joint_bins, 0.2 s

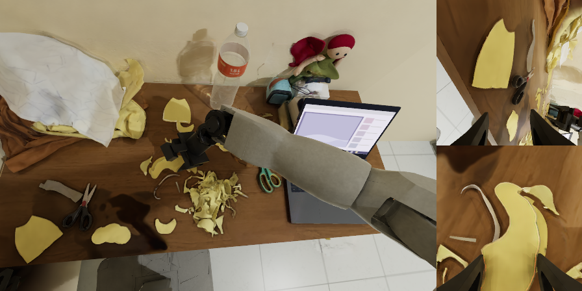R joints -52 -54 85 96 -17 -4 56, 462 -130 56, -20 57 -80, 94 35 1, 51. L joints -59 -5 19 -129 90 37 -6, 216 265 67, 81 -30 -50, 47 -18 86, 39. Camera 274 -135 693, 33 -19 -92, -13 -98 15

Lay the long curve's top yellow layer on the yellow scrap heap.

127 127 128 129 128 128 129 127 128 128 128 128 128 128 128 115
